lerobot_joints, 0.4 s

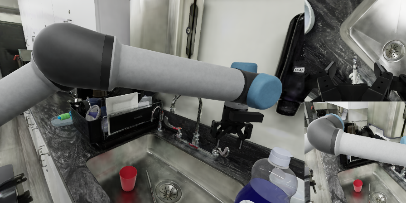R joints -210 -32 41 -99 -90 105, 801 -309 121, 0 0 -100, -71 71 0, 73. Camera 244 -462 434, 67 69 -29, 72 -69 4
{"j1.pos": -210.0, "j2.pos": -31.8, "j3.pos": 40.7, "j4.pos": -98.5, "j5.pos": -90.2, "j6.pos": 104.9, "grip.pos": 86}

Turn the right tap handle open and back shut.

{"j1.pos": -209.8, "j2.pos": -33.0, "j3.pos": 33.9, "j4.pos": -91.0, "j5.pos": -90.1, "j6.pos": 105.1, "grip.pos": 100}
